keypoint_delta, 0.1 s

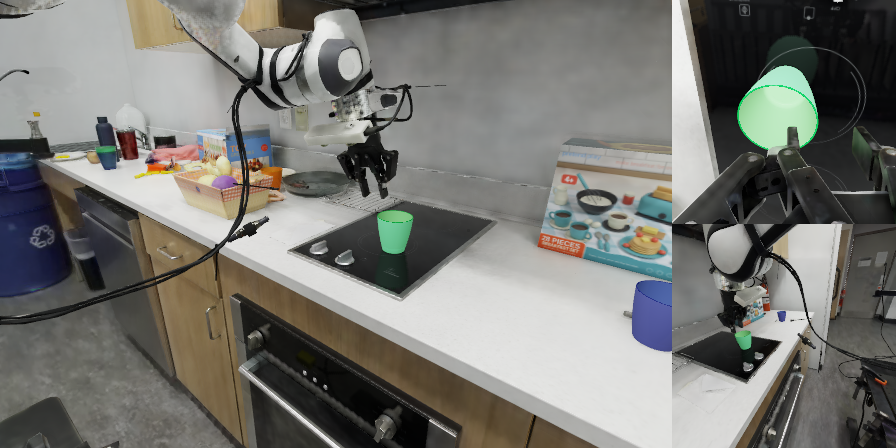R 82 219 743, 25 96 11, -77 12 63, 44. Camera 350, 0 37 93, 100 1 0

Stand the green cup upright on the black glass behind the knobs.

R496495498504500497497501503
